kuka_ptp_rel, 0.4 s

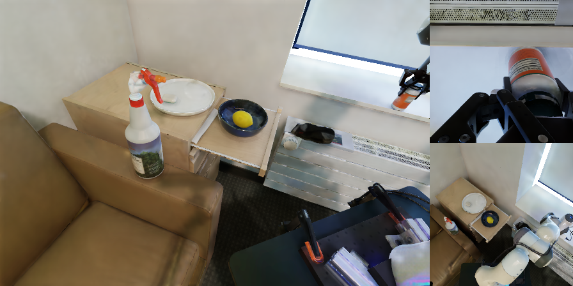R joints -47 43 -3 -96 7 150 -15, 470 -559 104, 15 -13 -98, 67 74 0, 51. Camera 62 417 484, 66 -28 -70, -33 -94 7

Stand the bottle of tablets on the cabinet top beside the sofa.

PTP_REL {A1 0.26, A2 -2.81, A3 -0.33, A4 -0.56, A5 -0.25, A6 -2.25, A7 0.26}
GRIP(10.7)
